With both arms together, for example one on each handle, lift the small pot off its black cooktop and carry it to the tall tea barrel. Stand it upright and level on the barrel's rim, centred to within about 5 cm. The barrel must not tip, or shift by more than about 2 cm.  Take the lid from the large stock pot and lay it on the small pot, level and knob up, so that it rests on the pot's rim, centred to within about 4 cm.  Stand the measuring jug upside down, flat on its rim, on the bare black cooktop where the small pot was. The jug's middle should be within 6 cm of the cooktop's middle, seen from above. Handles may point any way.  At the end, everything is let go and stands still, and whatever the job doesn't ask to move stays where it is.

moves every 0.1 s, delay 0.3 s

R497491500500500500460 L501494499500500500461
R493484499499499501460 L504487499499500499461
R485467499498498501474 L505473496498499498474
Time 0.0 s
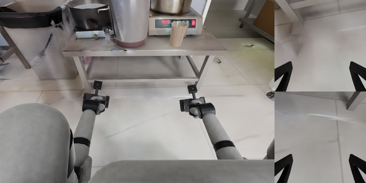C546 R579656381509567573598483503089e573601265 L441651385485565575598521501089e455600266

R480456498497498502495 L506463494498498497494
R476447499498498502500 L505456494499498497500
R478445499498498501500 L505458493498498497500e506502500
R478445499498497501500e493497512 L505459492497498498500e508501503
R477444500498497502500e491495517 L508458493498498497500
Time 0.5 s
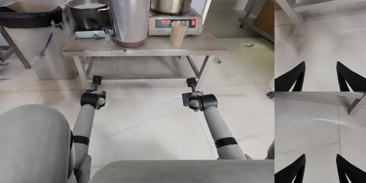C546 R573641381506569572599485506049e574601265 L444639383485567573598519502049e455600266

R474443501498498503500 L510457495498499496500
R473442501499497503500 L508453496499499496500
R473441502499497502500 L509452496499499496500
R476442501498497502500 L509453495499499497500
R474441501498497502500 L508453495499498497500
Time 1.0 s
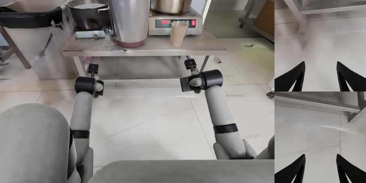C546 R563614380502572569599487511049e572597272 L445620378484572568599516506049e457600268

R480441504504495502500 L508453496499498497500
R492463501500499501500 L506468498
R497484497495502500500 L502481501
R491474498498499501500 L501479497498499499500
R490478497497499501500 L503483495
